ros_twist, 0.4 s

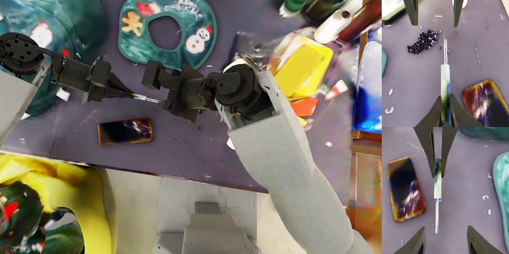R 441 139 146, 16 71 -68, 98 -22 0, 41. L 449 231 120, -16 -75 -64, -98 20 1, 9. Camera 313 63 583, 12 3 -99, 2 -100 -3

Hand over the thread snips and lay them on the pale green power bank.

right_twist: {linear: {x: 0.008, y: -0.013, z: 0.002}, angular: {x: 0.00, y: 0.01, z: -0.02}}
right_gripper: {position: 0.042}
left_twist: {linear: {x: -0.007, y: -0.013, z: -0.005}, angular: {x: 0.00, y: 0.01, z: -0.01}}
left_gripper: {position: 0.000}
